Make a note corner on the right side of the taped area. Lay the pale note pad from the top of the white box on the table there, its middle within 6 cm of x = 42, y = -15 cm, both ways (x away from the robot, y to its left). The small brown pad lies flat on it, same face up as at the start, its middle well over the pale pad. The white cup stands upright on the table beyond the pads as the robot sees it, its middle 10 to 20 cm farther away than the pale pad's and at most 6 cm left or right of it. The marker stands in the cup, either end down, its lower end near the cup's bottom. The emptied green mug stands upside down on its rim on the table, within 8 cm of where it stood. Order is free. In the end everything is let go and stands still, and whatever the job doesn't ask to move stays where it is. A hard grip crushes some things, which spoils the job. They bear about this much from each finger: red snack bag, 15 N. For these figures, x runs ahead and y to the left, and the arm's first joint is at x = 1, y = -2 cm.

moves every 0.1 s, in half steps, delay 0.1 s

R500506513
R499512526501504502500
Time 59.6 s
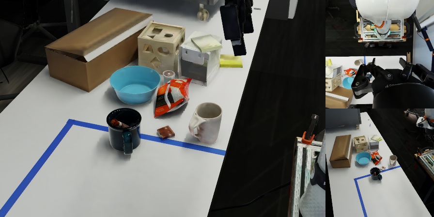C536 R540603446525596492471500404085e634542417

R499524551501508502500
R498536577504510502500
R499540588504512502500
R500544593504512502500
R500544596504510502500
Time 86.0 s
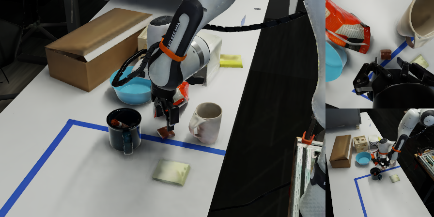C536 R500715528500600500543500410072e554562476

R502494496
R502494496
R503494498
R503494498
R505494496
R505496496
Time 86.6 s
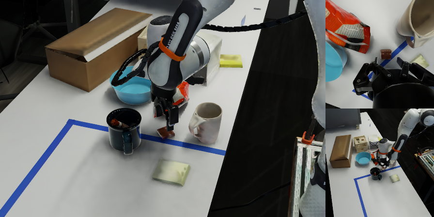C536 R500715528500600500543500410072e554562476

R505496496
R506498495
R506498495
R506500495
R505500496
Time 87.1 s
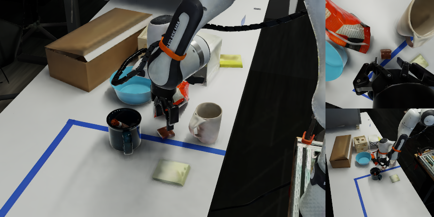C536 R500715528500600500543500410072e554562476

hold
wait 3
R503510500
R503520500500498500500
R506532501500496500500
R504542502
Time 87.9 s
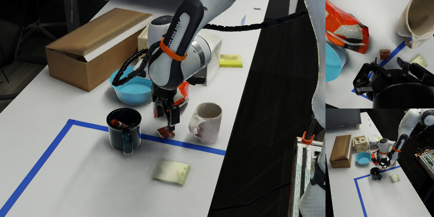C536 R501715527500600499544499410072e554562476

R502548506
R497550510503496500500
R495548514
R490540517
R490538520
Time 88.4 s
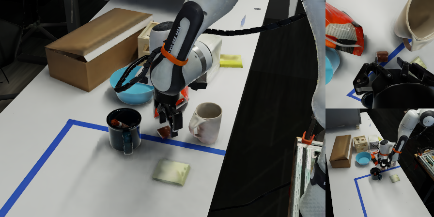C536 R503720525502600498545497411072e553564477

R487536522
R485538524504498502500
R484538522504498502500
R484534522505498504500
R484530522507498502500
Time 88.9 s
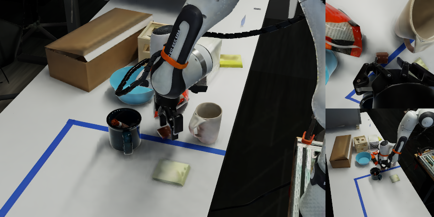C536 R504722525502600497545497411072e552565478

R487526522507498502500
R487524522506498501500
R487524522506498501500
R487522520
R491518512
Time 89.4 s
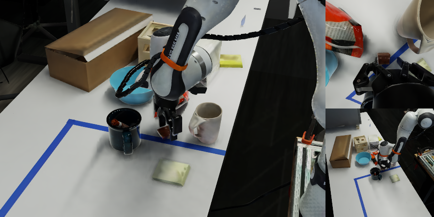C536 R503724527501600499545499411072e551567479

R494510505
R497502502
R500496500
R502494499
R503494498
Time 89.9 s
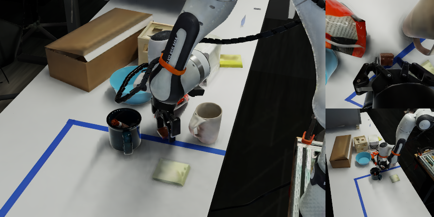C536 R501726528501600500547500412072e550569480

R503494498
R502494496
R502494496
R502494496
R502494496
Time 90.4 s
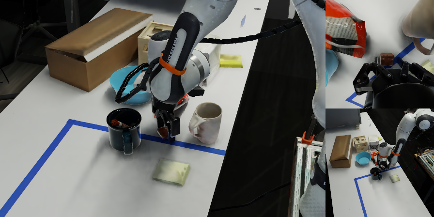C536 R502726528501600500546500411072e550569480

R502494496
R502494496
R502494496
R505496496
R505498496
R506498495
R505500496
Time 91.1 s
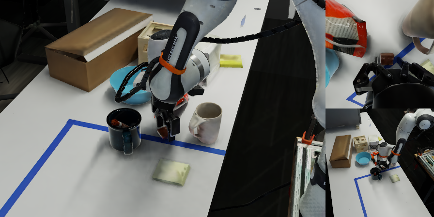C536 R501726528501600500546500411072e550569480

R505500496
hold
hold
hold
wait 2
R500500500500500500460
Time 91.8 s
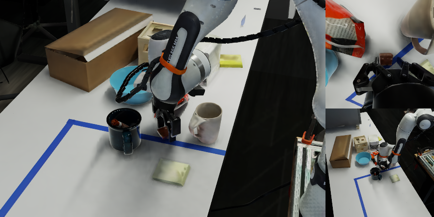C536 R502726527501600500546500411072e550569479

R500500500500500500460
R500500500500500500460
R500500500500500500460
R500500500500500500460
R500500500500500500460
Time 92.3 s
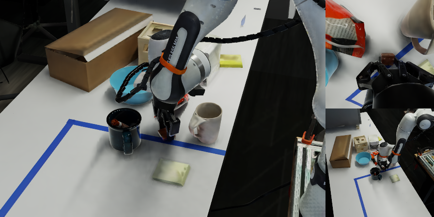C536 R502726527501600500546500411047e550569479

R500500500500500500460
R500500500500500500460
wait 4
R500492500
R500482500
R500460500
R500438497
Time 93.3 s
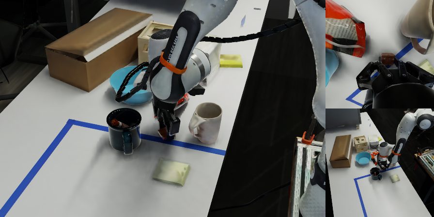C536 R502724528501600500546500411047e551567478

R501432482498498501490
R502432463498494501490
R504452436498484501490
R507470417498472501490
R510488407498460501490
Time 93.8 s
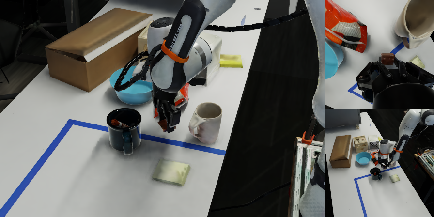C536 R503714522502600500550499413047e554560474

R506498408500452503490
R502500413499448506490
R500500417500446507490
R498500418500446507490
R500498420500444507490
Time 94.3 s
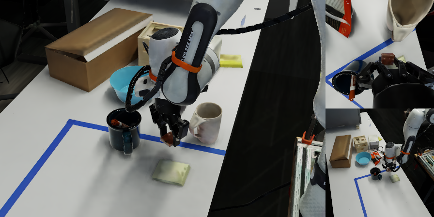C536 R505715505503600499573497431047e555555469

R497498420500444507490
R495496421500444507490
R493494445500460507490
R491496452500462507490
R490500457502464506490
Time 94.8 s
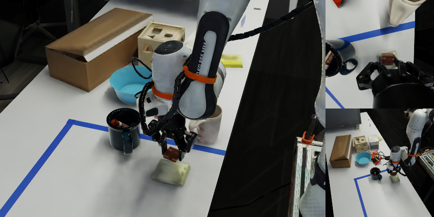C536 R507716490503600499590497456047e555553466

R488502461502468506490
R488510471502474506490
R488514481500480507490
R488518491500484507490
R488522497500486507490
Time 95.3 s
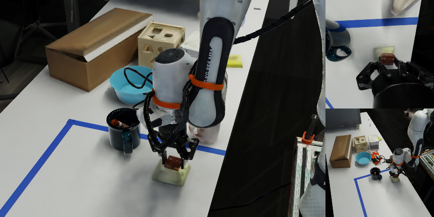C536 R507717485503600500594497467047e553553464

R486524501500488507490
R484528502499490506490
R484530502499492506490
R481534504499492506490
R479528506502492506490
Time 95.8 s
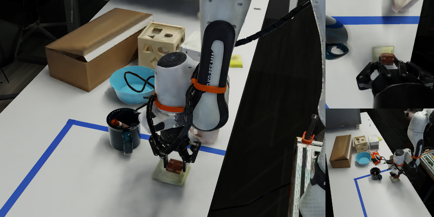C536 R508719483503600500595497469047e552554464

R476524508502494506490
R474520509502494506490
R474516509500496507490
R476516511500496507490
R476516511500496507490
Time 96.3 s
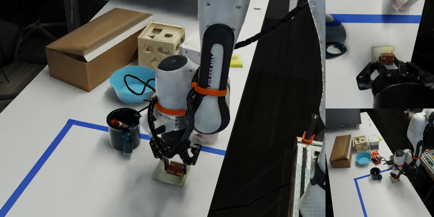C536 R508720483502600500595498470047e550556464

R480516510
R485512506
R491508504
R496502501
hold
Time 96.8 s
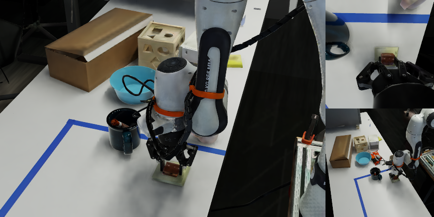C536 R505723485500600500596500472047e549558466

R502496499
R502496499
R503496500
R503496500
R503496500
R502496499
R502496499
R502496499
R502496499
R502496499
R502496499
R502496499
R502496499
R502496499
R503496498
R503498498
R505498496
R503498498
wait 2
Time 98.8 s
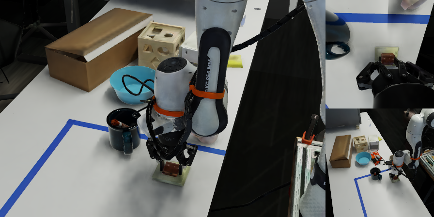C536 R506722485500600500596500472047e549557465

hold
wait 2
R500502500499500498517
R500502500499500498517
R500502500499500498517
R499502498499500498512
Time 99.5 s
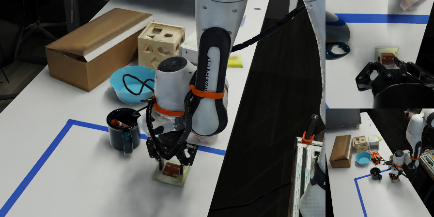C536 R506722485500600500596500472062e549557465

hold
hold
hold
R499500506
R499500506
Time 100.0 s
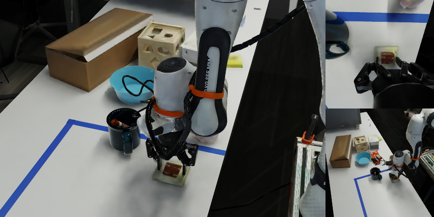C536 R506722484501600500596499472065e549557465

R498500504
hold
hold
R497492500
R500482500
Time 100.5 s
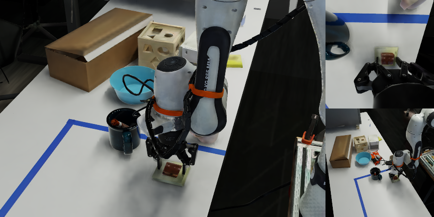C536 R506722484501600500596499472065e550557466

R495458504
R493438508
R476420521501508502500
R461410532503512500500
R441408545503518500491
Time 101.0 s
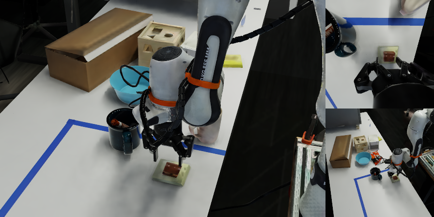C536 R502713487500600500595499469065e555552464

R422408556500520500491
R418424557500520500488
R419438556500518500500
R429454552500516500500
R427470550498518501500
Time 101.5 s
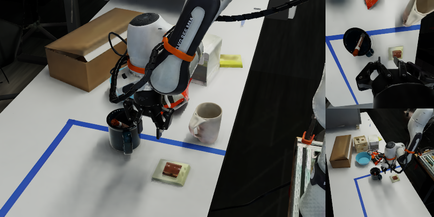C536 R488696497501600501591500459051e560548461

R424482552498520501500
R421492552497520500500
R438508537497516500500
R440518533497516500500
R443524528497516500500
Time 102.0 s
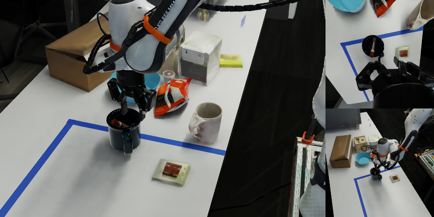C536 R478690506500600501588500452051e558550463

R445524527499516498500
R448522524500514500500
R453522521500514500500
R460522517500512500500
R470524513499512498500
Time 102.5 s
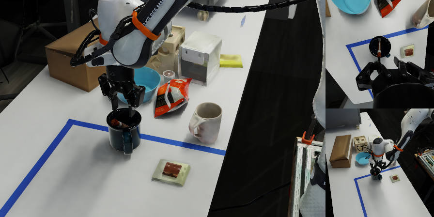C536 R471689510500600500586500448051e555553466

R472524513500510497495
R474524512500510497495
R472522513502510499500
R474522515502510499500
R477522513502510499500
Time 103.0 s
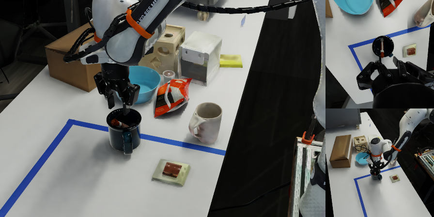C536 R468689512500600500585500447046e553555467

R483524510502510499500
R488526507502508499500
R489526506502508499500
R491524504502508499500
R491524504502508499500
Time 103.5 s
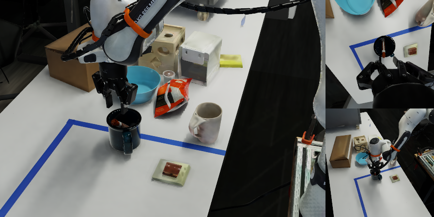C536 R467689512500600500584500446046e552556467

R491522504502506499500
R491516504
R494508505
R496502505
R500496503
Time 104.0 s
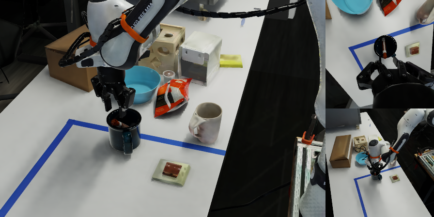C536 R466693513501600500582499443046e550558468

R501496502
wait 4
R503498498
R503498498
R503498498
R504498499
R504498499
R506498498
R506498498
R504498499
R504496499
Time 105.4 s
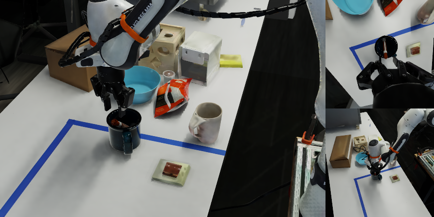C536 R465692513500600500582500443046e550558468

R503496500
R503496500
hold
hold
hold
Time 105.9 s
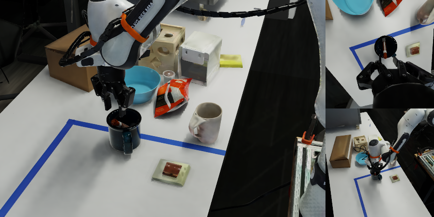C536 R466692513500600500582500443046e550558467

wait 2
R500510500
R499520498
R499530498500498500500
R497538500
R494542502500496500500
R492542506
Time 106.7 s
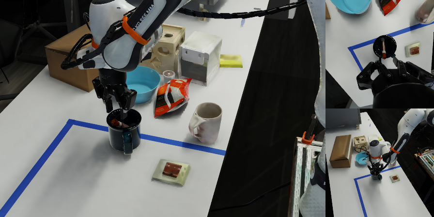C536 R467694512500600500582500443046e550558468

R490540507
R492532509
R490530510
R490530510
R490532510502494499500
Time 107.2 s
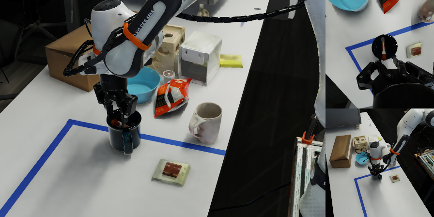C536 R467698511500600499583499444046e549560469

R489530508
R487526510
R487520510
R487516512
R487516512
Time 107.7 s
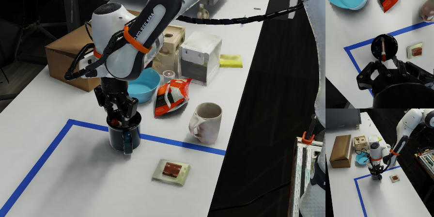C536 R467700511500600499583499444046e549561470

R487516512
R486514511
R487512510
R491508504
R494504502
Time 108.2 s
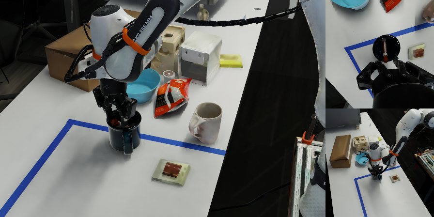C536 R466702513500600500584499446046e548562470

hold
R500496497
R503496498
R504496499
R504496499
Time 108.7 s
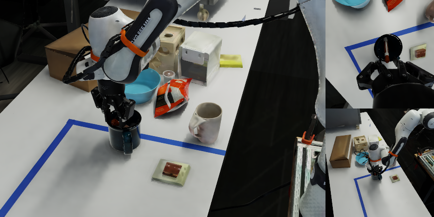C536 R465702513500600500584500446046e547563470

R504496499
R504496499
R503496498
R503496498
R503496498
R503496498
R503496498
R503496498
R503496498
R505496496
R505498496
R505498496
R505500496
R503500498
R503500498
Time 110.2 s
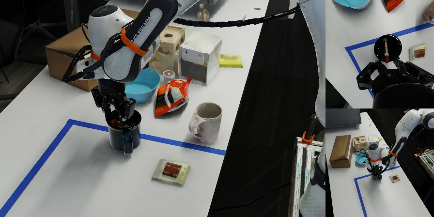C536 R465702513501600500584499446046e547563470

R503500498500502500460
R503500498500502500460
R502500499500502500460
R500500500501502502467
R498500501501502502477
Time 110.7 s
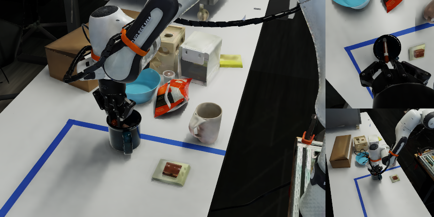C536 R466702512501600500584499446018e547563470

R498500501500502503482
R498500501500502503482
R496500501500500503482
hold
hold
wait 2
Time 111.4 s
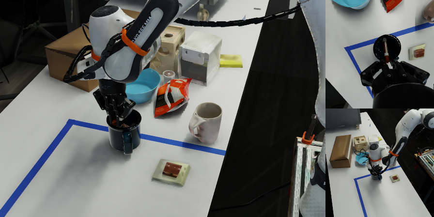C536 R466701512501600500584500446018e547562470

R500492500
R500482500
R499454498
R500428497494500502490
R501394494486500505490
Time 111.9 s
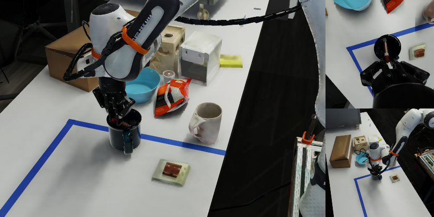C536 R465698513499600501583501445018e550560469

R506368491479498509490
R517360492472496513490
R526362491469494516490
R554398495472494513490
R575432496474492512490
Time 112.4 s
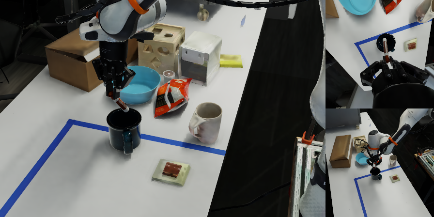C536 R466674515489599487582502443018e560551467

R570466492480492507490
R577486492483492508490
R580494492485492506490
R586494495483492508490
R566490495488494507490
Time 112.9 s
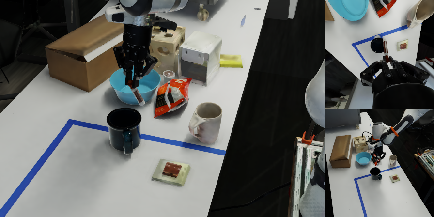C536 R481671517485596478582500443018e569545465

R568488496488494507490
R569486495489492508490
R580486497487492510490
R562486496489492508490
R566484498489494508490
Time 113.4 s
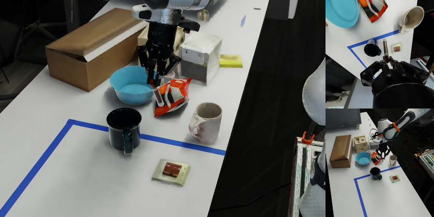C536 R496672519482595473582500443018e575543463

R569484498487492510490
R578486501487492510490
R561486501489494508490
R564486504489494508490
R567484502487494510490
